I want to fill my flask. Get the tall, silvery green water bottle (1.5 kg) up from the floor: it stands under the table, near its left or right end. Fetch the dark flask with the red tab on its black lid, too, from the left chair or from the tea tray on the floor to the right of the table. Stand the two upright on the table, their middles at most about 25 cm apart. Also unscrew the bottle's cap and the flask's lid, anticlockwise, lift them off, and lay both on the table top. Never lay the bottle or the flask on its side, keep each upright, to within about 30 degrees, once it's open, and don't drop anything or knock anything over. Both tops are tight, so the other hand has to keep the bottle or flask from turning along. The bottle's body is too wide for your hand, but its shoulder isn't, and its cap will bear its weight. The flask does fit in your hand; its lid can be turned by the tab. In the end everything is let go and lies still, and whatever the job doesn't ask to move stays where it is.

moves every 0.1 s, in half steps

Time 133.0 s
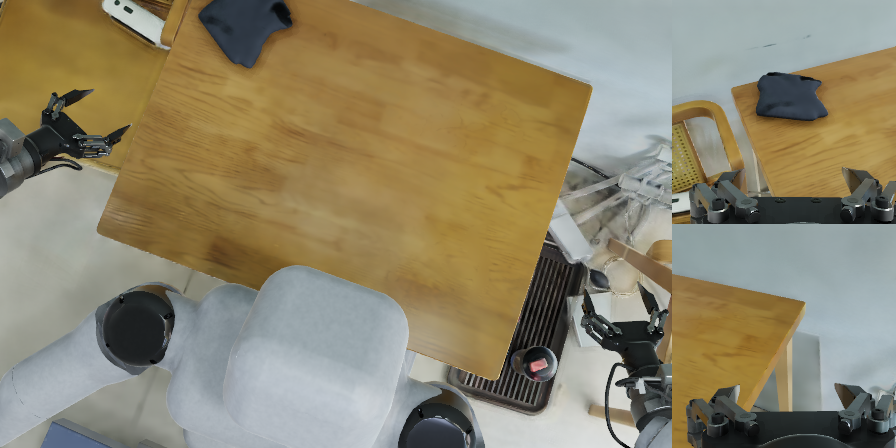C581 R609817278494558581600501506088e558785145 L404818353554560560574501432089e359780218

R499516487498502501500
R498532475494504500500
R496562452487506501500e468448479
R493580440486506502500e462436475
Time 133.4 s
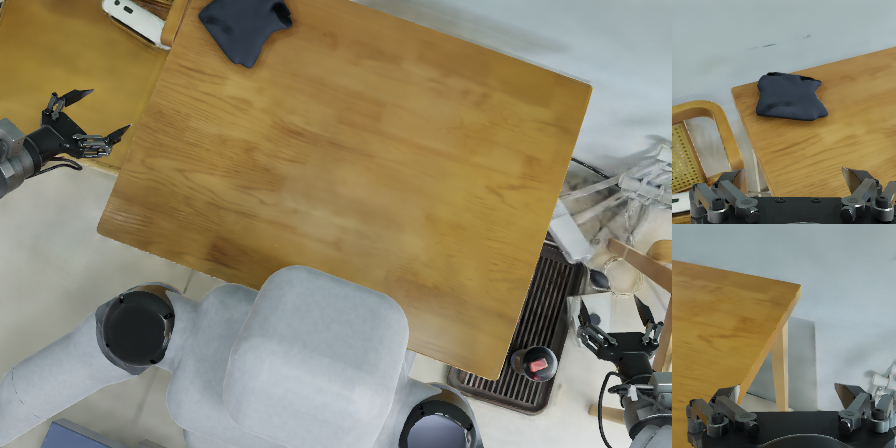C581 R610823273497560580600501504088e555782143 L404818353554560560574501432089e359780218

R491600424480508504500
R494604421479510502500
R495604418481510501500
R492604417482510503500e468464491
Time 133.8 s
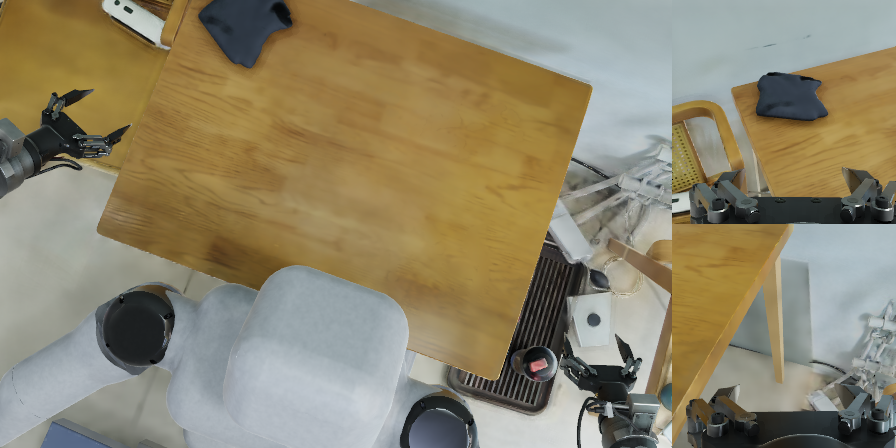C581 R608843257501571571600501498088e546775139 L404818353554560560574501432089e359780218

R494606416480512504500e478466494
R493606414479512502500
R492604417481510501500
R492604417482510503500
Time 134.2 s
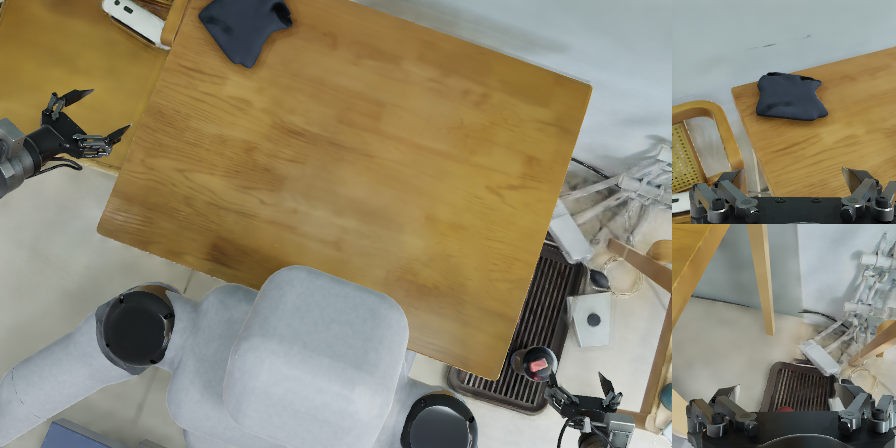C581 R607867239506581559599501489088e542770138 L404818353554560560574501432089e359780218

R494604416482510503500
R494604416479512502500
R495596424482510503500
R494586433486508502500
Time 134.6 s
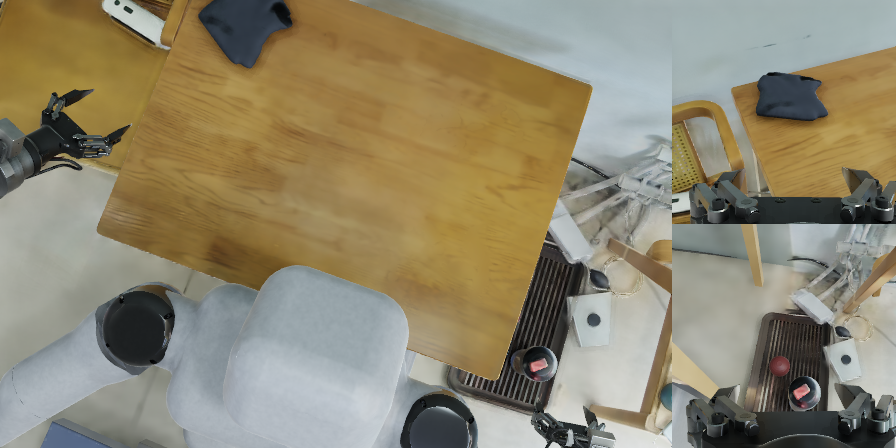C581 R606887223508588547598500482088e541772138 L404818353554560560574501432089e359780218

R500562452489506500500
R496542469494506502500
R500520485
R500508494
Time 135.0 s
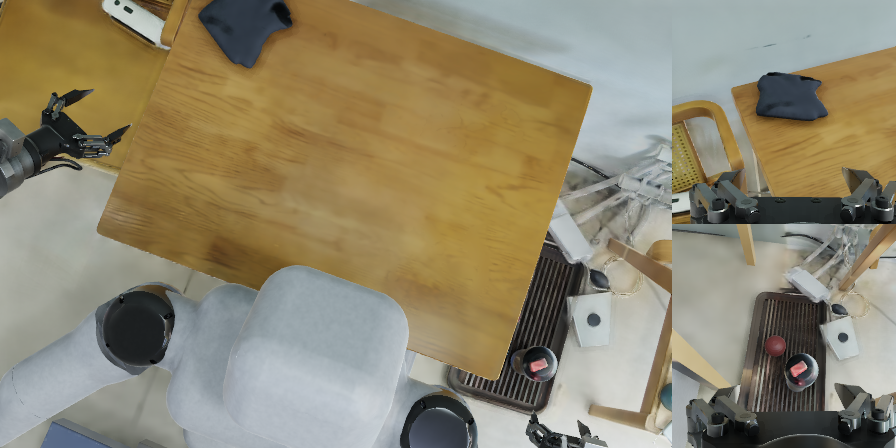C581 R606894217509590543598501479088e541774139 L404818353554560560574501432089e359780218

hold
hold
R502522506499508498500
R504544509501516497500
R500578522506528498500
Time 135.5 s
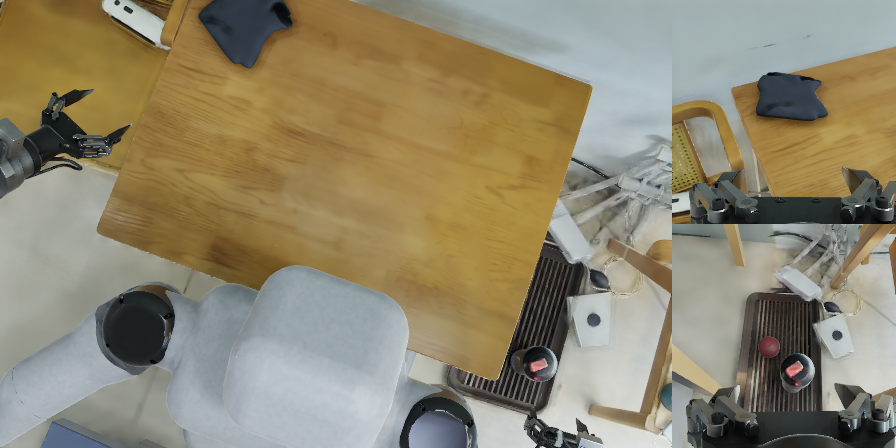C581 R607901219514589543596499471088e539781140 L404818353554560560574501432089e359780218

R504606524507540495500
R500624532509546494500
R501630534510548494500
R501634534511550495500
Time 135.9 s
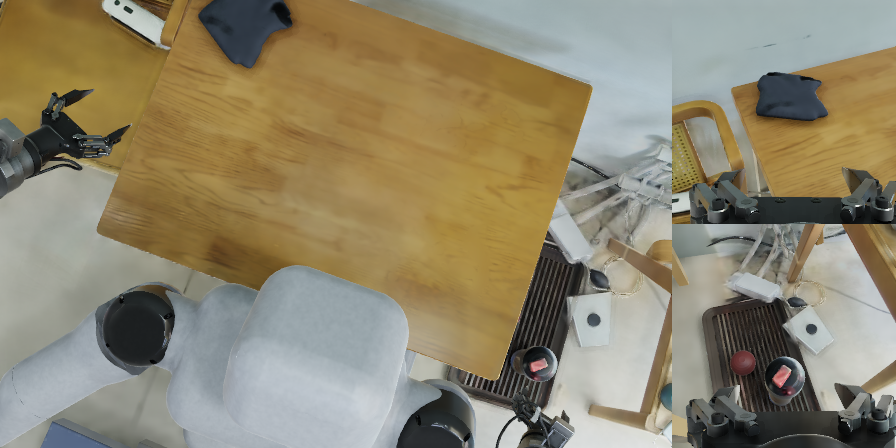C581 R608925224533585540580497441088e528806148 L404818353554560560574501432089e359780218

R503636533509550496500e465616573
R503636533509550494500e483606580
R500638532509548494500
R494630528507546497500
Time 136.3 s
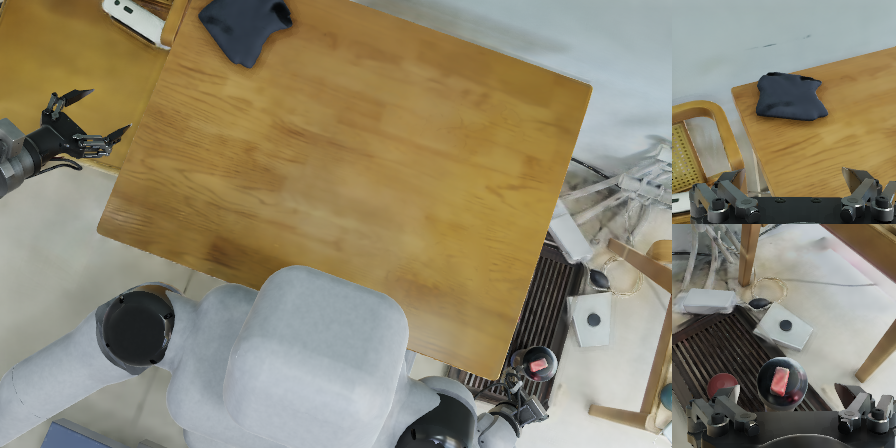C581 R610948231549581532558498418088e522826163 L404818353554560560574501432089e359780218

R498620522506542498500
R500588515504530498500e526550563
R499562507502522499500e538526534
R499530498500508500500
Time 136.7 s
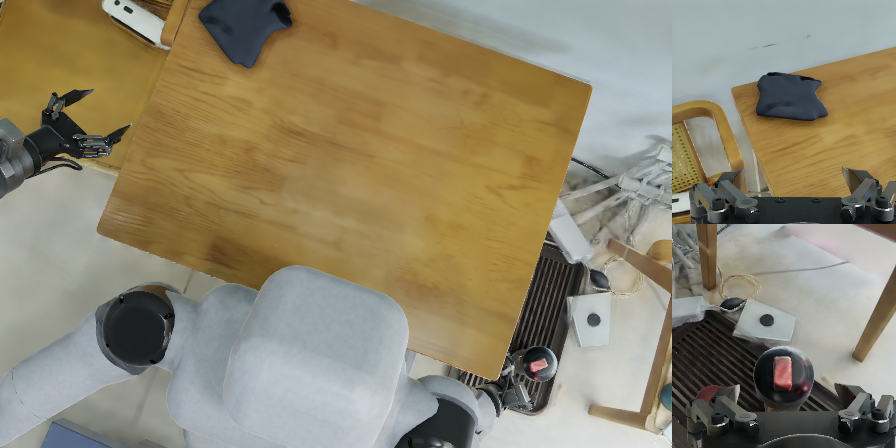C581 R611967235558579522536500407088e524838178 L404818353554560560574501432089e359780218

R494512502
hold
hold
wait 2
R512516504500502500475
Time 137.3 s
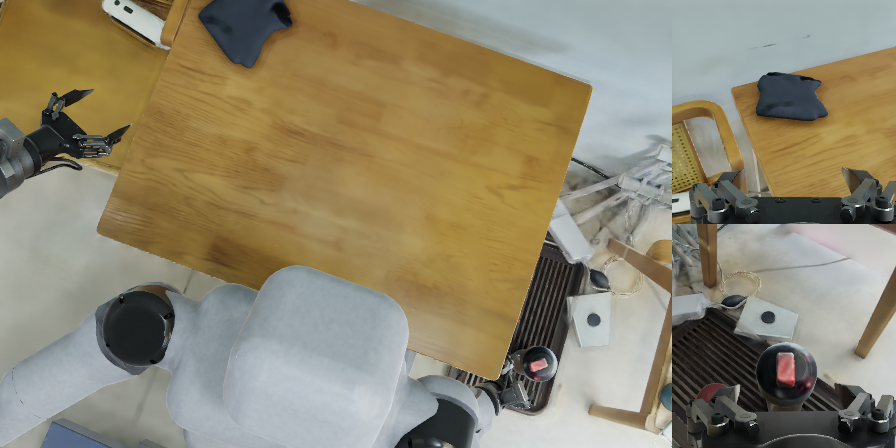C581 R610967235557579522536500407088e524838179 L404818353554560560574501432089e359780218

R525534509500502500475
R544552517500504500483e561528549
R552566517500506500500e575532567
R543560515
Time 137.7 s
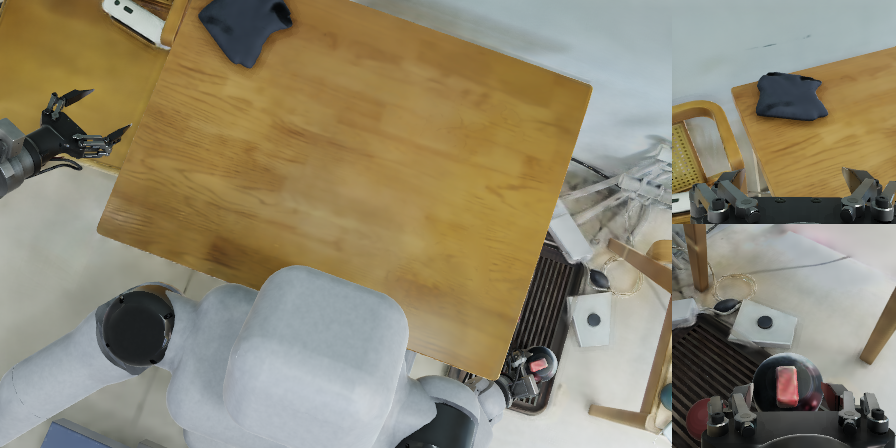C581 R620978239558578522533501406063e535844189 L404818353554560560574501432089e359780218

R527552508
R520542501
R521534504
R510520503498500501460
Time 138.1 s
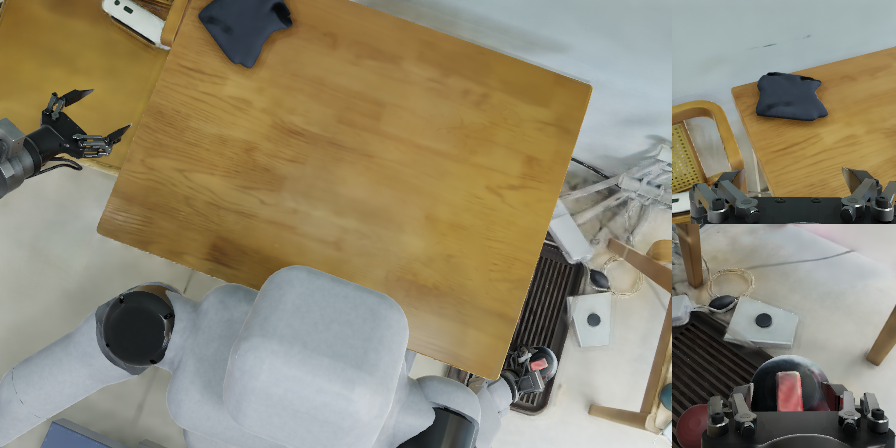C581 R624985240558579521533501406058e542847200 L404818353554560560574501432089e359780218

R502508499498500501460
R497502499498500501460
R498500501500500500467
R499500503500500500478
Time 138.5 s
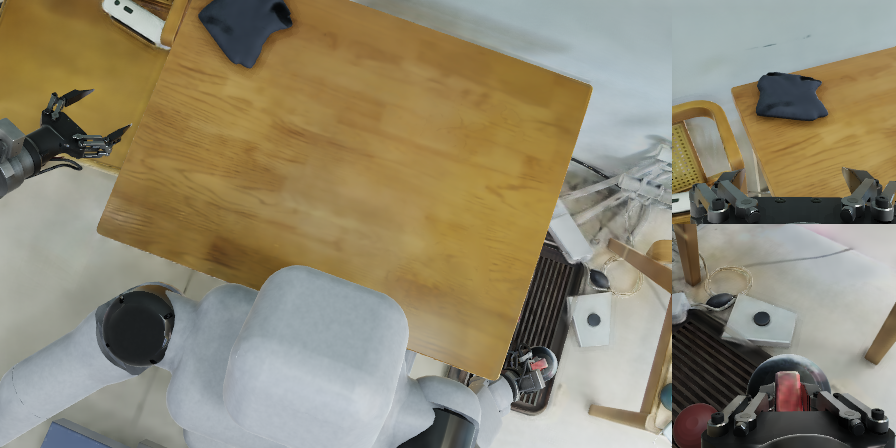C581 R624986240558579520533500405023e543847201 L404818353554560560574501432089e359780218

R501500502499500498478
R501500502499500498478
Re507498497
Re509498494
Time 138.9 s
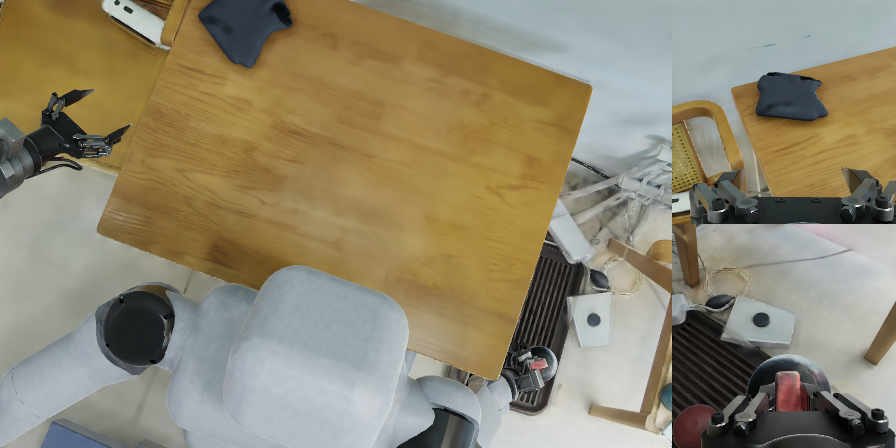C581 R624986240558579520532500405023e543847201 L404818353554560560574501432089e359780218

hold
hold
hold
R499478498
R500458500
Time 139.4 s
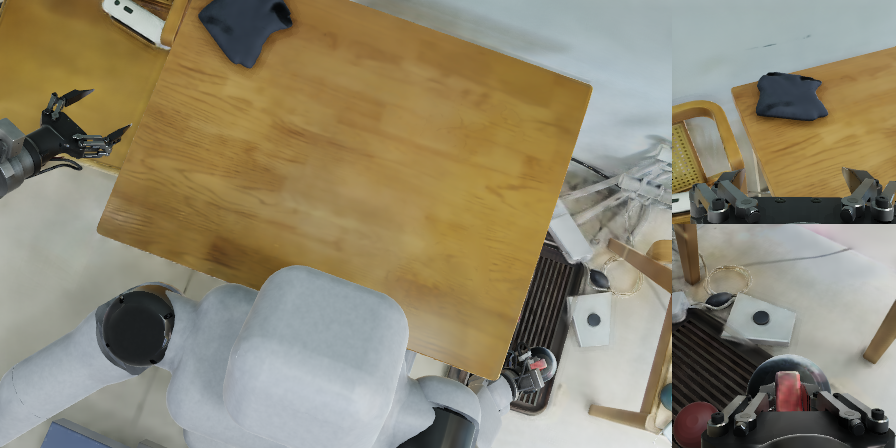C581 R623984239558580519533499405022e543846197 L404818353554560560574501432089e359779218

R505428507502496499490 Le495462498
R512408519504494498490 Le493450499
R525400540505476496490 L497506497
R532402556503458497490e551448423
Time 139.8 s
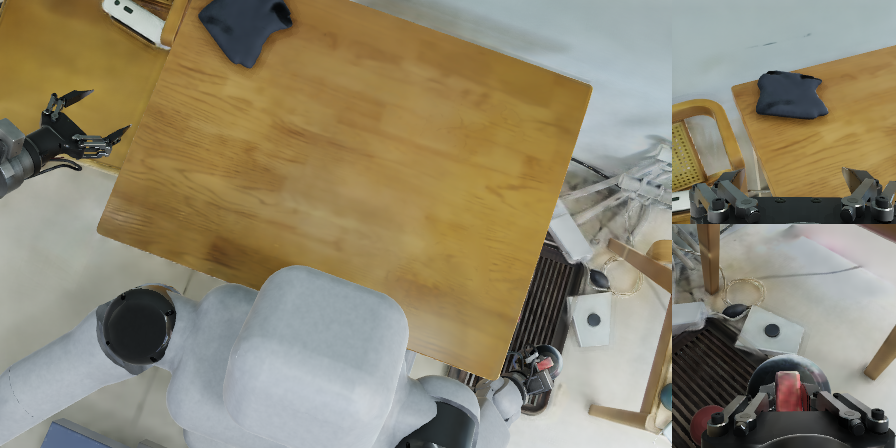C581 R624971241555580524540500408022e540841183 L404818353553560559574501432089e358775218

R532404569503446497490e576442432 Le496460500
R526408574504442498490 Le496450500
R523412573502442499490
R525412572501442497490
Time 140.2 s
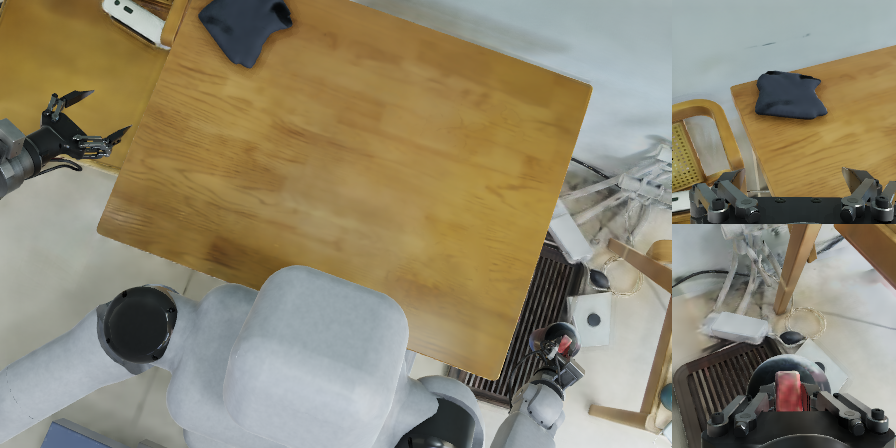C581 R630951256540579546576500435022e559827172 L404818353554560559573501432089e358770218

R527410571501442497490
R524412570500440500490 Le497458503
R521410567500444500490 Le497458503
R520408565502448499490 L499504498
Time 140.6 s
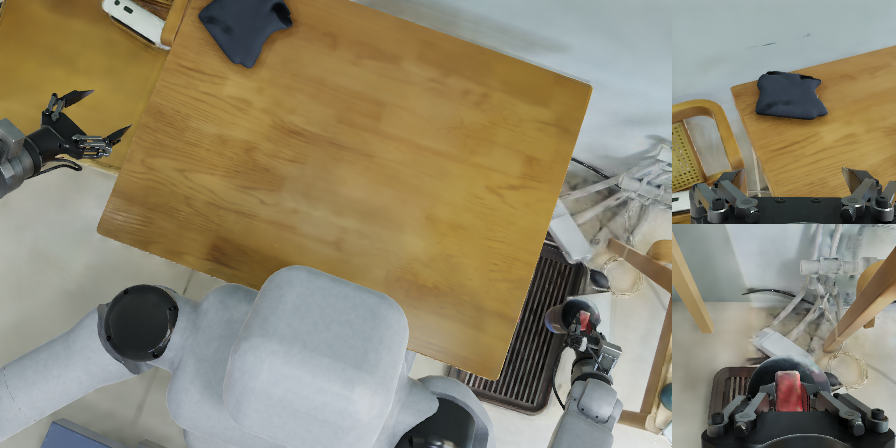C581 R635933269517579558596501471022e579814172 L404818353554560559573501432089e357766218

R512404566502452499490
R509402565501456497490
R503392570502462499490e552446517
R499384572502468499490e545448516
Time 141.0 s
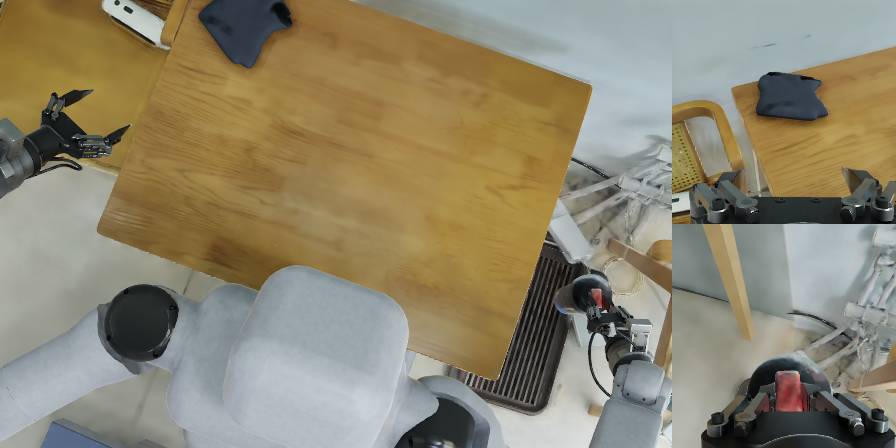C581 R636917279500580560600501498022e591803175 L404818353554560560574501432089e357765218

R495376573504474498490
R489376567504476498490 Le500486500
R481376566503476501490 Le500486500
R481374566503476501490
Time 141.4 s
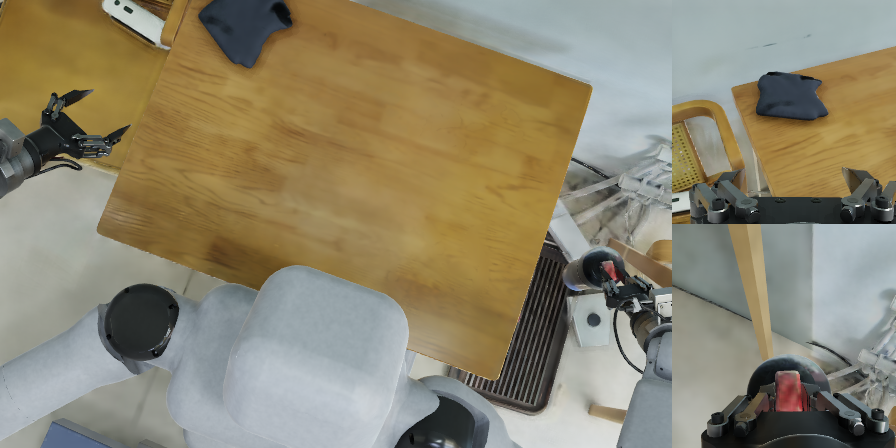C581 R634890293488580559598501518022e600789179 L404818353554560560574501432089e357763218

R485372569504478498490
R484374567502478499490
R481374566502478499490
R483374565504478498490
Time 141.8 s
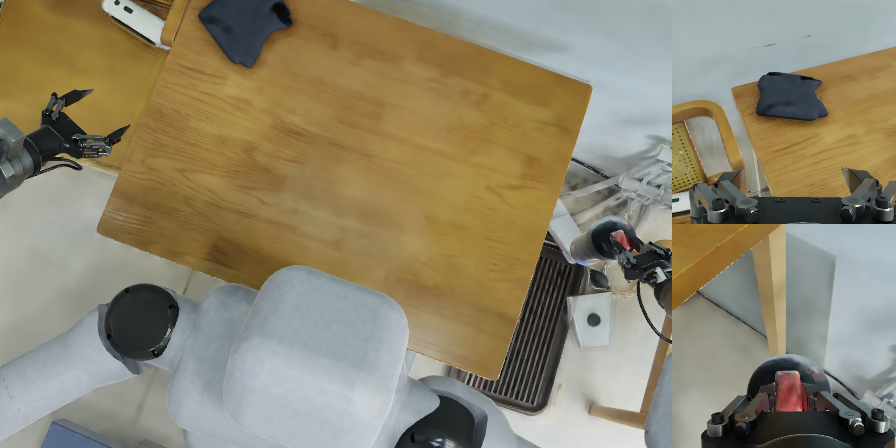C581 R631865304480580557594501533022e607778185 L404818353554560560574501432089e357763218

R483374565504478500490
R484372567503478501490
R490370567502480499490
R492372566504480498490
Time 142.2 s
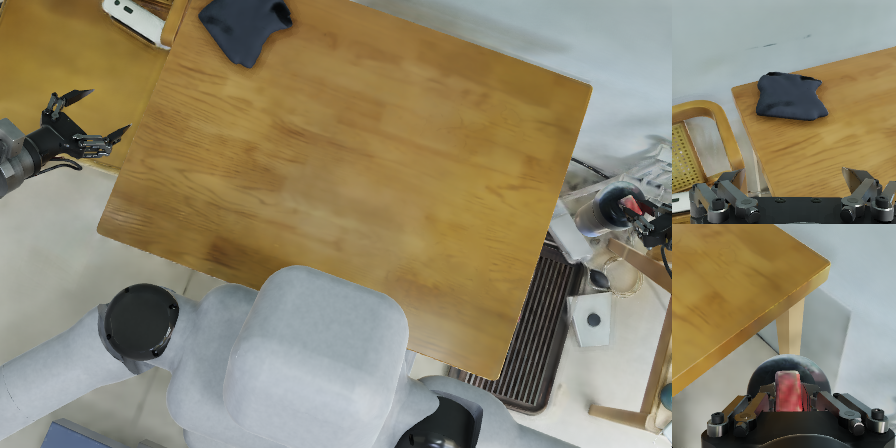C581 R628844315471579553589501546022e612766194 L404818353554560560574501432089e357763218

R490374565504480498490
R491374562502480499490
R492372564502480499490 L523498497500506500500
R493378561502480499490 L545496495500512500500
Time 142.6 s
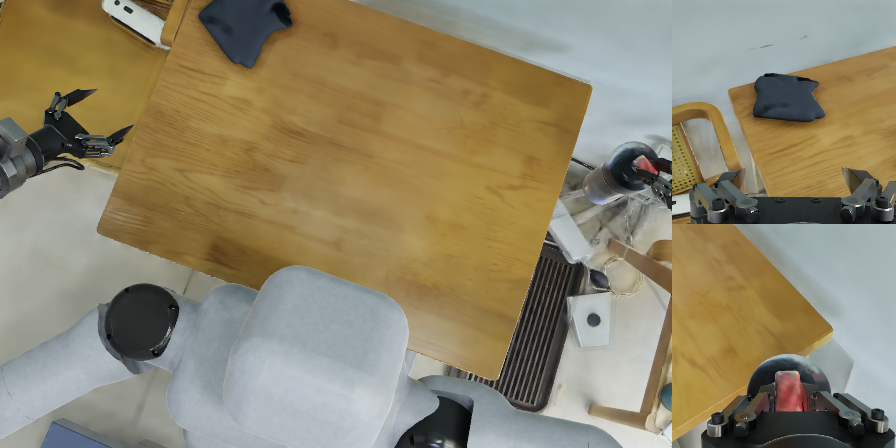C581 R624816328462579548579501561022e614746211 L407817353555560558572502431089e356763220

R489384558502482499490 L586492489498524501500
R487386559502486499490e491444573 L614490484498532501500
R472402553502494499490e488460546 L635488482498538501500
R456416546 L640490482498538501500
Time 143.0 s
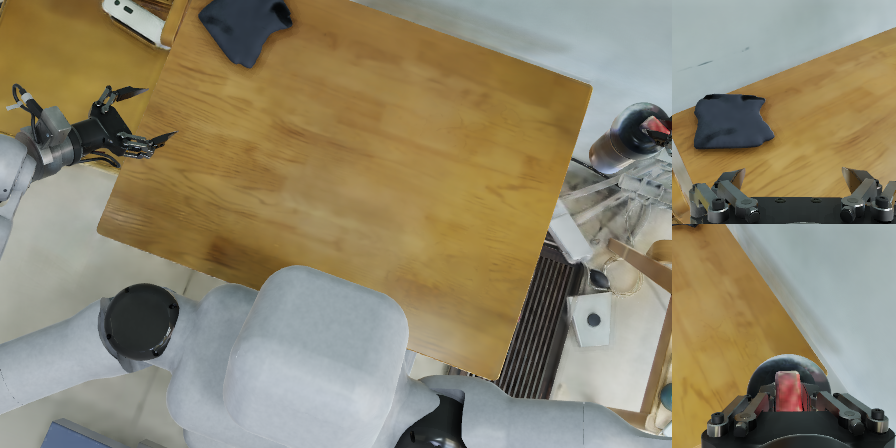C581 R620796339459579545574501567022e613735222 L430816350566561544555501416089e352763232

R432440534503510501490 L642490483498538501500
R414452528503516501490 L640490484500536500500
R389476513503524501490 L641492486501534497500
R375490506502532499490 L641496486501534497500
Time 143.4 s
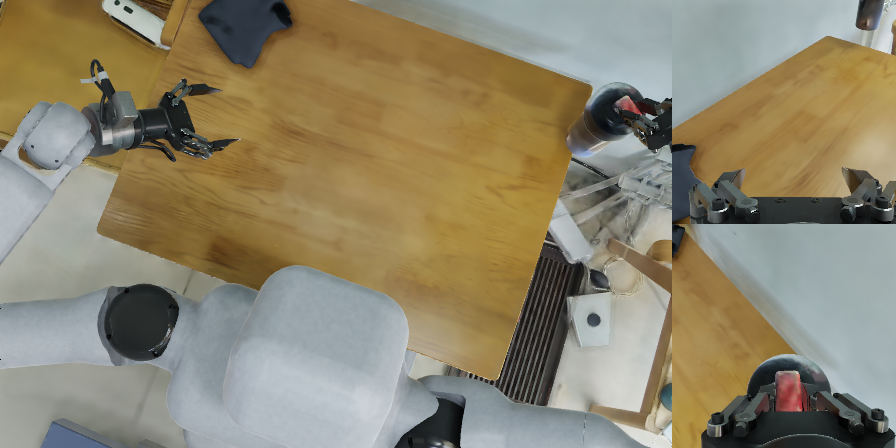C581 R608789344467579551584500555022e612734217 L455814348575560528535501406089e347763252

R356506496502534499490e453412448 L640502488498530496500
R353518489499538498490 L639506491500528494500
R362530480497546499490e436396481 L636512494500526494500
R356536476496546500490e437406504 L636516494500522494500
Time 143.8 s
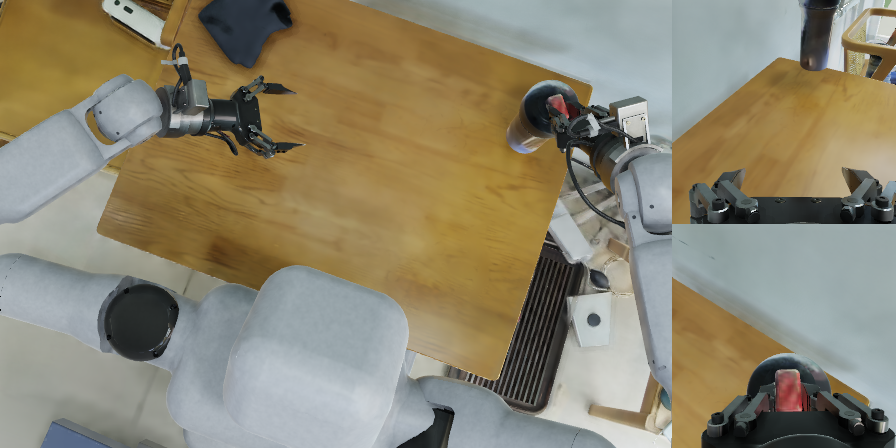C581 R579791344484578561597501524022e601715211 L488815346582556511513500401089e352764287

R370534477496540500490e429402527 L637520496500520494500
R388530479497534497490e422404542 L636522494499522492500
R436536487498518496490 L636522499499522492500
R472544494499506498490 L633522502499520492500
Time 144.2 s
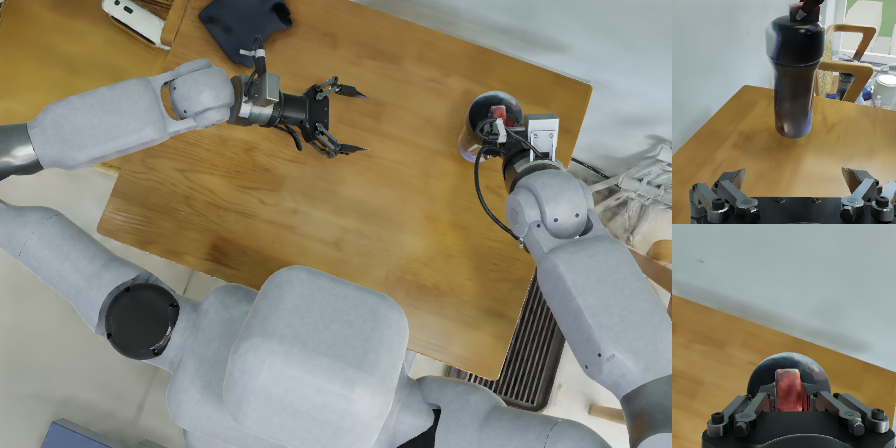C581 R561796342496578562600500506022e590701216 L513818344586552499499500400089e365765313

R494546496 L626520503501518493500
R497538499e493492525 L616520504500516494500e602496590
R503526501e492492518 L582516505500510496500e580488563
R504522498 L552514511502506499500
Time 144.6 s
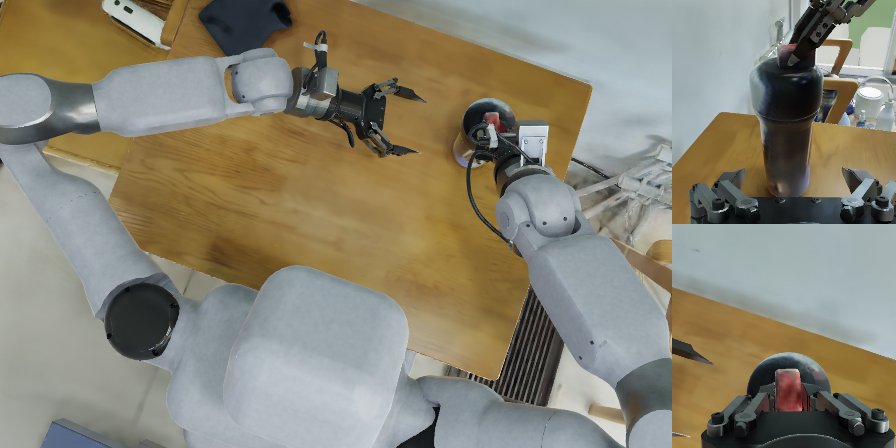C581 R560804342497579561600501504022e590700221 L537821344588547489487500401089e385765332

R502512499 L523506508
R504504500 L507502506
R504500500 L498500505
R504500500 L497500503
R505500502
R505500502
L500500504
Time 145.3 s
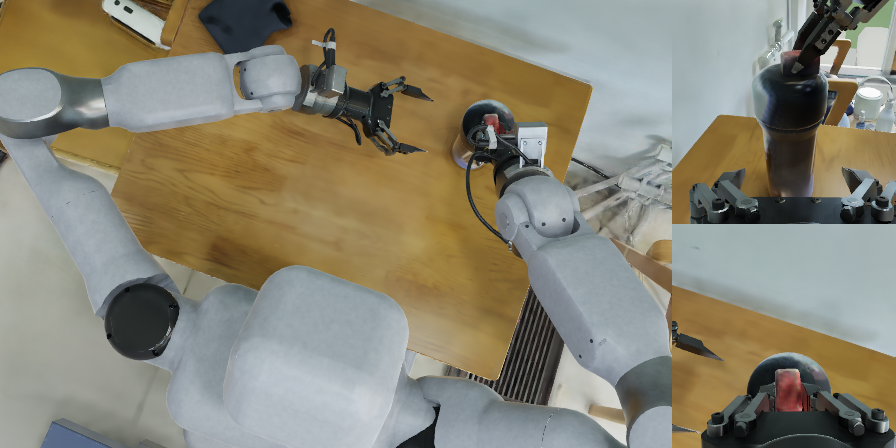C581 R560805341497579561600501504022e590700222 L539821344588547488486500401089e387765334

L499500503
hold
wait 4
R498502501 L516510498
L531518496
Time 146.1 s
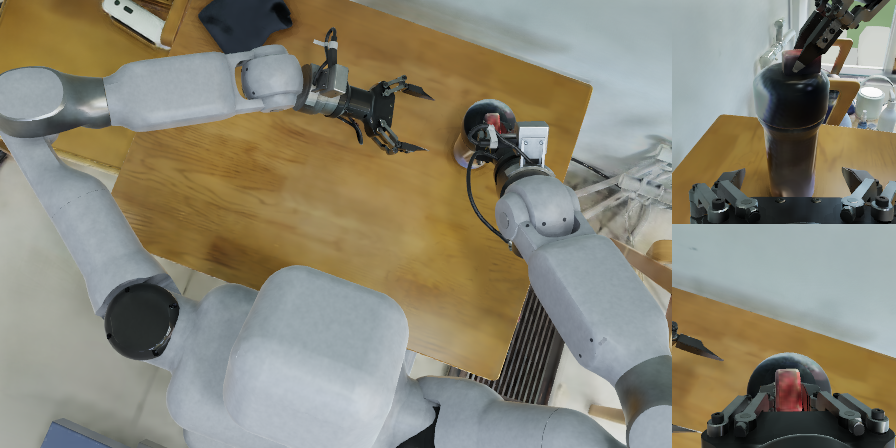C581 R560805342497579561600500504022e590700222 L541822344588547488486501401089e389766335

R499502498 L555532491
R499504498 L568540492
R499504498 L571542488e575504534
L563538491e570498530
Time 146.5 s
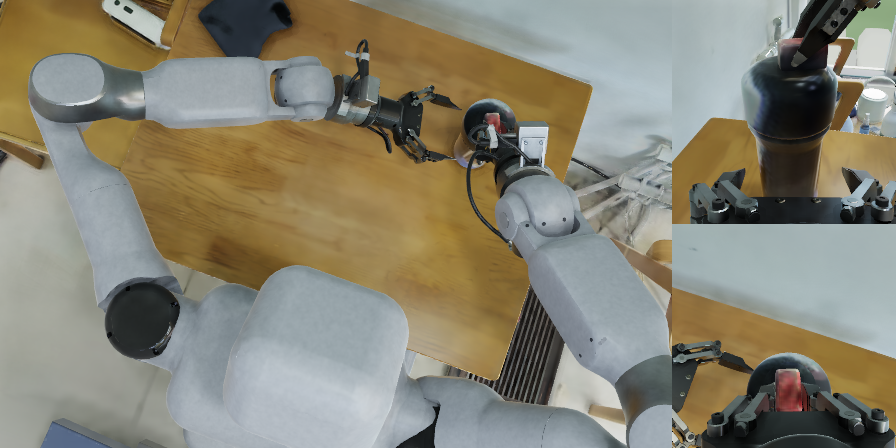C581 R560805342497579562600500504022e590700222 L554829342588547488486500401089e401768341

L554534495
L548528496
Re493492503 L540524497
Re491492504 L533522497e541496511
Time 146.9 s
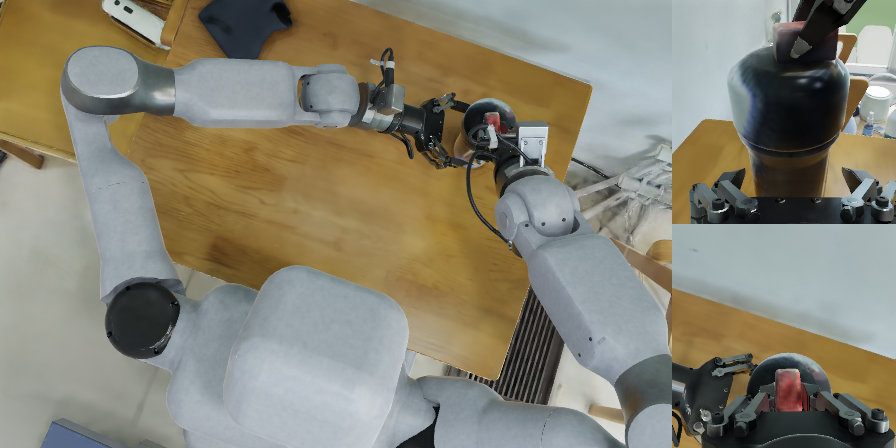C581 R560805342497578562600500504023e589700222 L563834341588547488486500401089e411769344

L520512501500500500460e526490507
R498502496 L505506502501500502460
R498502496 L502500504500500500460
R498502496 L503500497500500500460
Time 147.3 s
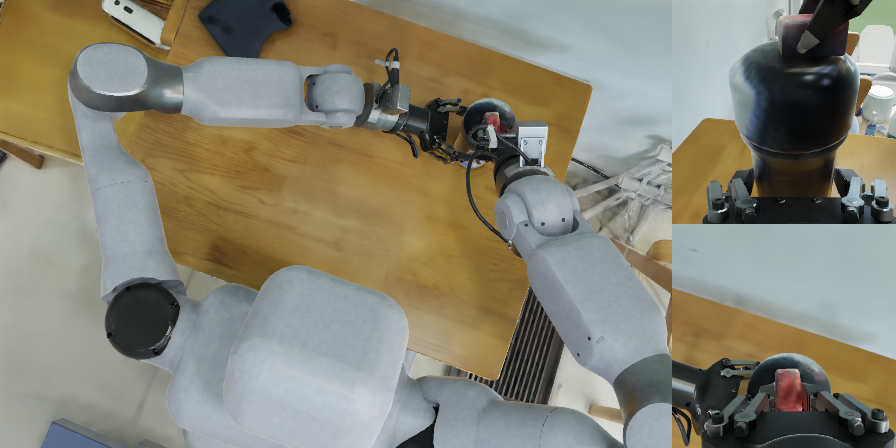C581 R560805342497578562600500504023e589699223 L564835342587547488487500401069e413768345

L503500497500500500460
L503500497500500500460
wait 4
R499502498500494500490
R499502498500490500490
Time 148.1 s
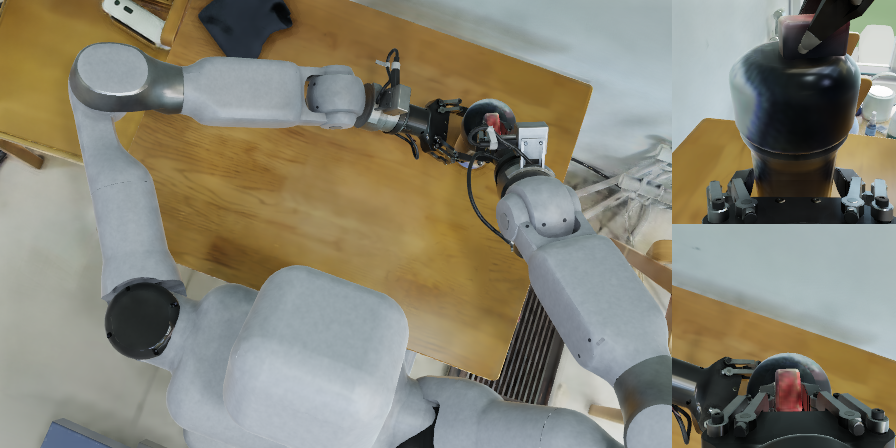C581 R560805342497579562600500505023e589699222 L565835341587547488487500401069e414768345

R500502500500480500490
R500502500500470500490
R502500499499462503490
R502500499498456501490e516516496
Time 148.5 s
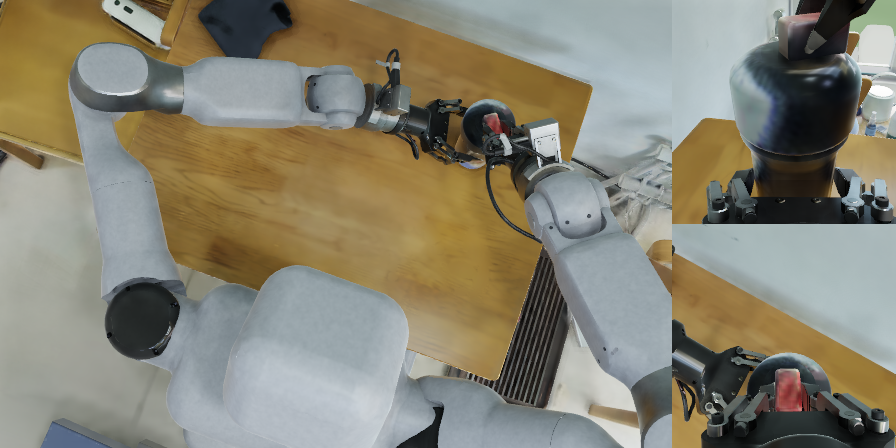C581 R560805341482579559595499530023e594704219 L565835341587547488487500401069e414768345

R503500501499456503490e507508508
R503502501501456502490
R503502501501456502490
R503502501501456502490
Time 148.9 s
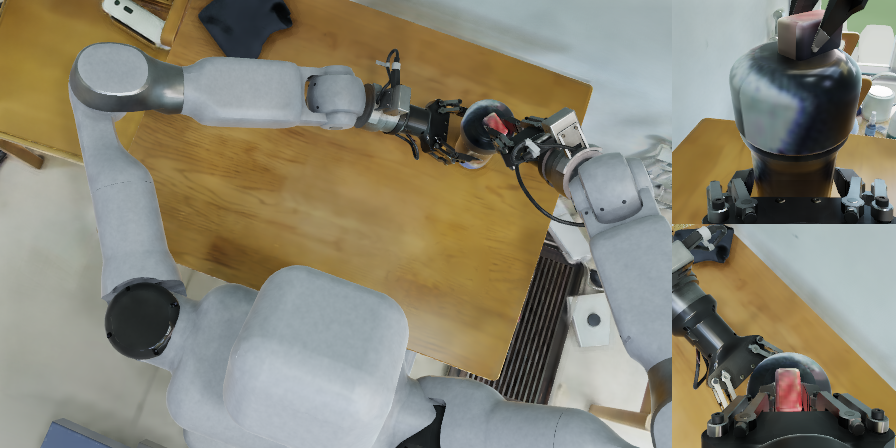C581 R560805341464579550580499559022e596707223 L565835341587547488487500401069e414768345

R503502501498456501490
R503502501498456501490
R501502502500454500490
R500502500500454500490
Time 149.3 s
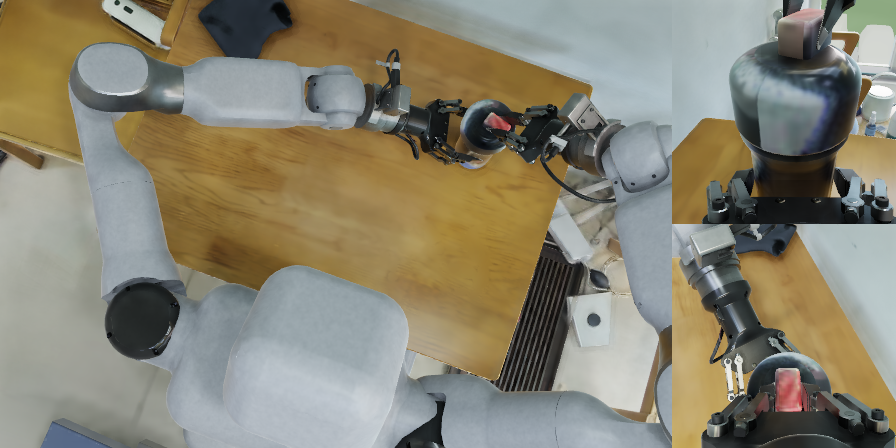C581 R560805341450579535557500582022e597709232 L565835341587547488487500401069e414768345

R500502500500454500490
R500502500500454500490e511526558
R500502500500454500490e509530563
R501502502500454500490
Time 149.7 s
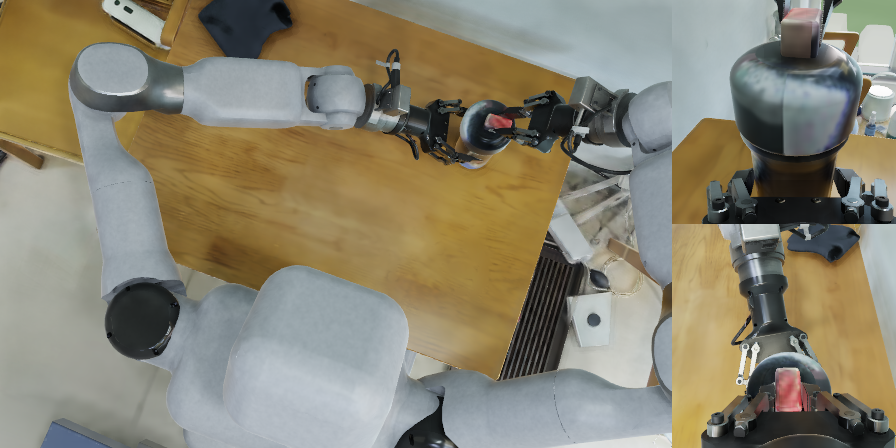C581 R561805341441579517527500596022e598713244 L565835341587547488487500401069e414768345

R501502502500456500490
R501502502500460500490
R500502500500470500490
R500502500500480500490
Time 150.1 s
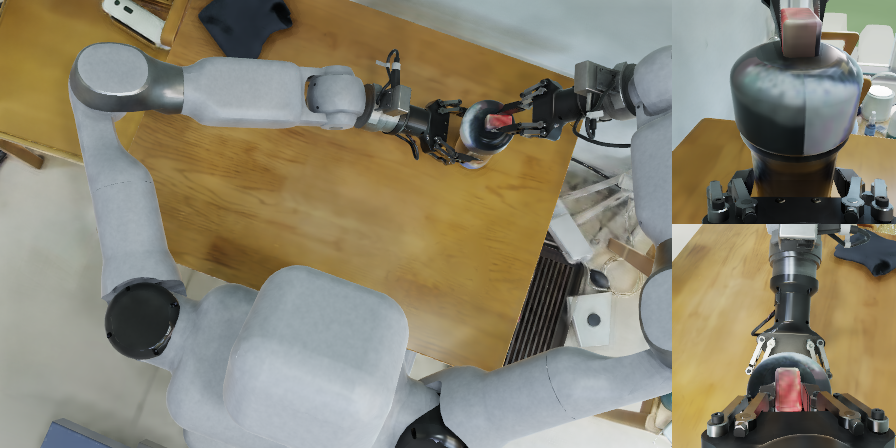C581 R561805341438579502504500600023e597716254 L565835341587547488487500401069e414768345

R498498501500488500490
R498494501
R498490501
R500486500
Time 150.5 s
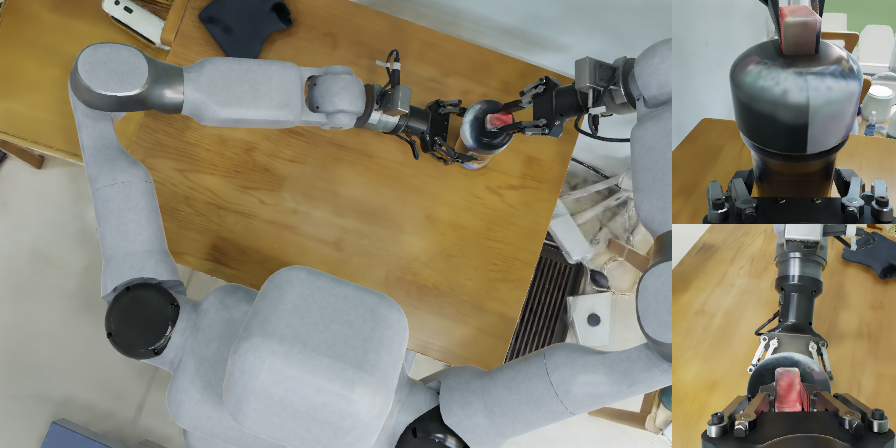C581 R561805341438579500501500600023e596716256 L565835341587547488487500401069e414768345

R497488499
R497492499e492490501
R498496501e493492503
R500496500
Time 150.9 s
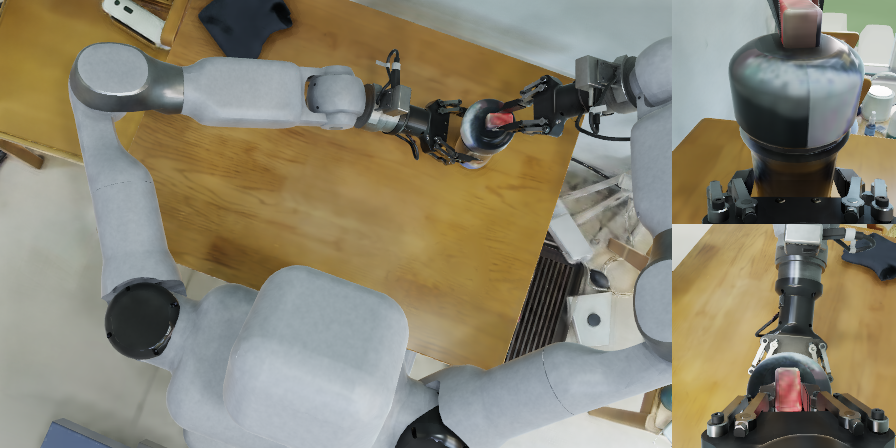C581 R561804341438579500500500600023e596715256 L565835341587547488487500401069e414768345

R499496498
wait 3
R498478501
R498460501
R499444498
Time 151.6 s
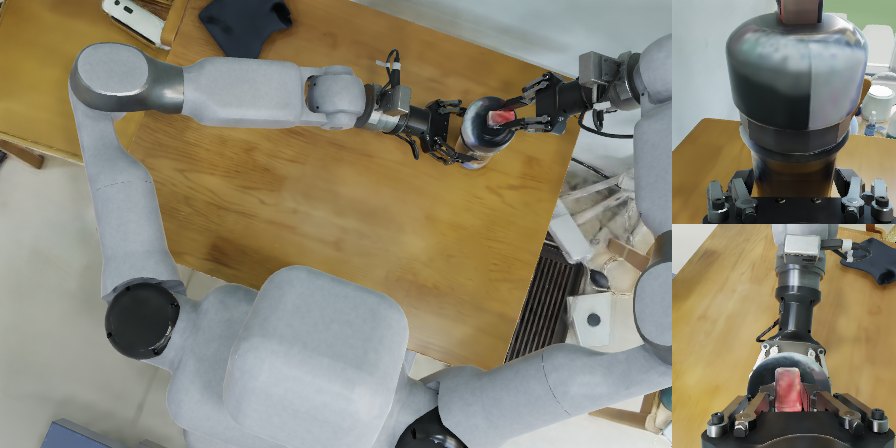C581 R561799341438579500501500600023e595714255 L565835341587547488487500401069e414768345

R500438500
R505448485502504499490
R509464470501510497490
R527484435501524497490
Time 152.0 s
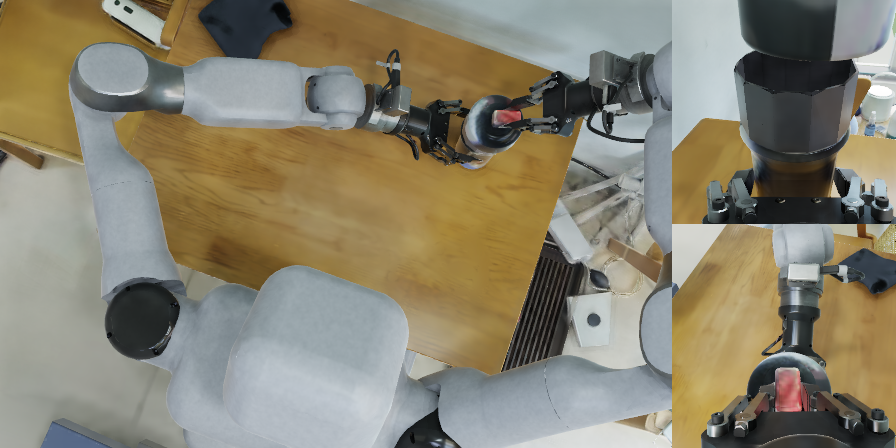C581 R561790338438578502504500600023e595711249 L565835341587547488486500401069e414768345

R534498408499534498490
R534508393500536500490
R528512394500536500490
R520536416500532500490
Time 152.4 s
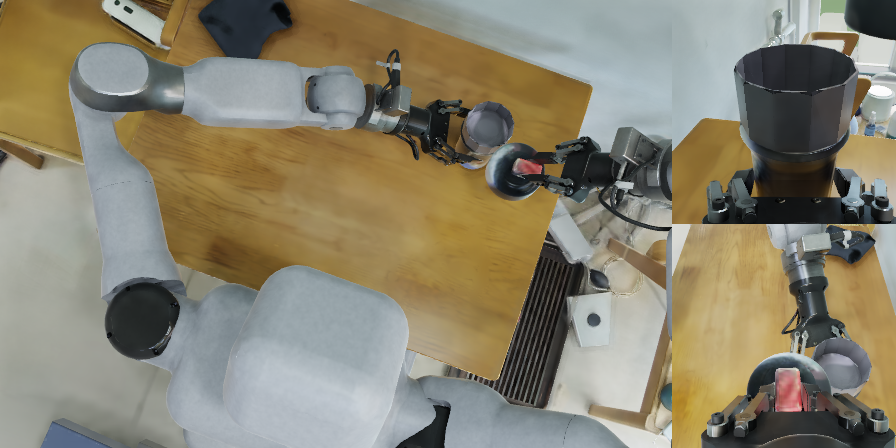C581 R568791319441579519532501595022e600712217 L565835341587547488486500401069e414768345

R512560443502526499490
R505594470500520500490
R502616488500516500490
R501628493499516498490
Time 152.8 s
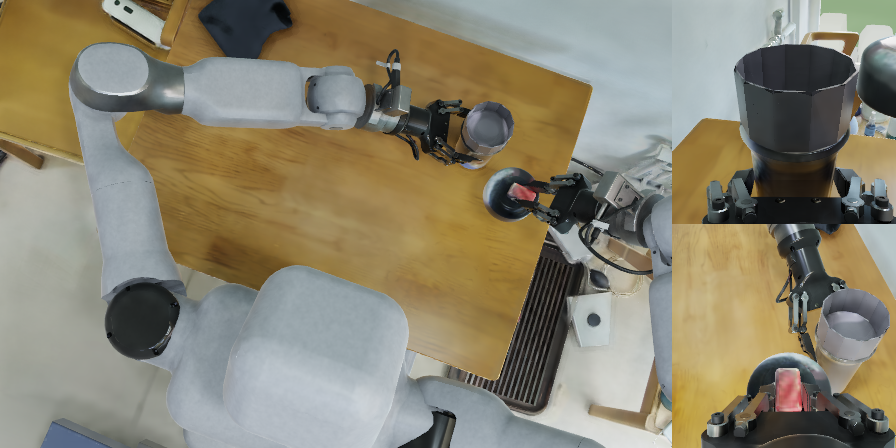C581 R570808313446579530548499588022e603721205 L565835341587547488487500401069e414768345

R499632492498518501490
R497616493498514501490e531564496
R500604494498512501490e529566497
R499572498500508500490
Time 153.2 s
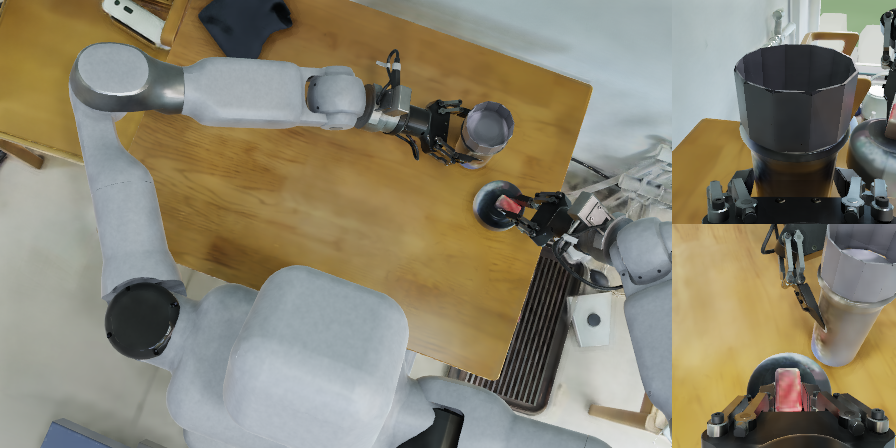C581 R570834312450579536558500581022e609732205 L565835341587547488487500401069e414768345

R501550497
R504536500
R505530502
R508516503
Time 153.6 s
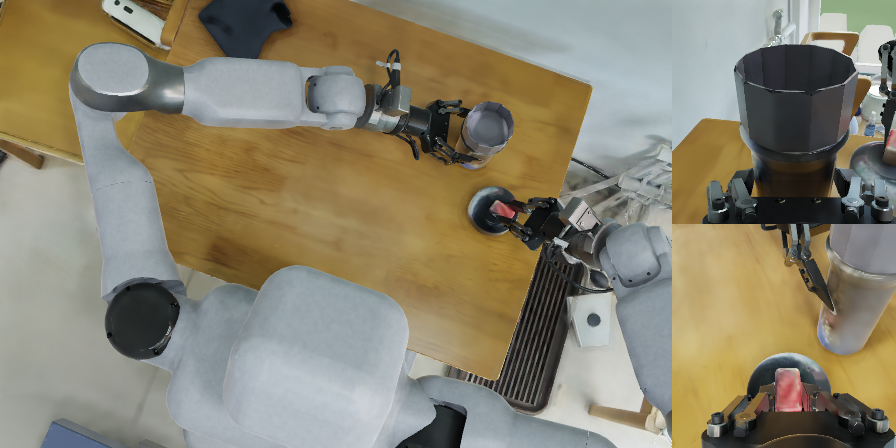C581 R569841312450579535559501581022e611736207 L565835341587547488486500401069e414768345

R508506503
R508500503
R508502503
R508500503
R508500503
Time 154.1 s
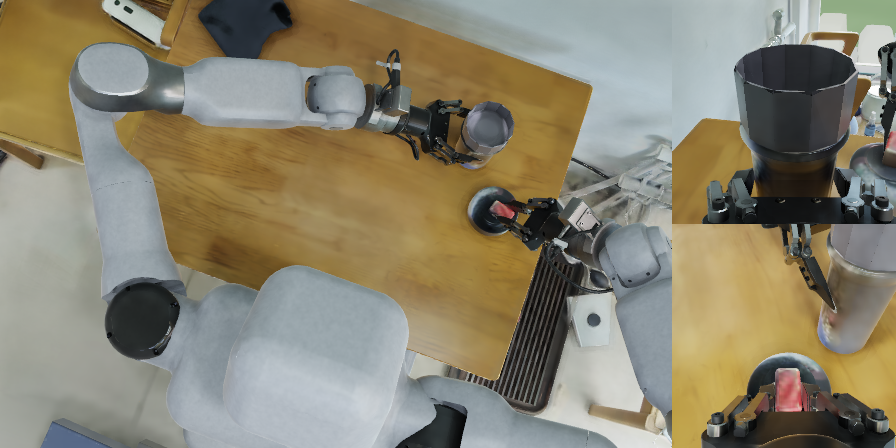C581 R569841312450579535558501581022e611736207 L565835341587547488486500401069e414768345

R508500503
R505500502
hold
hold
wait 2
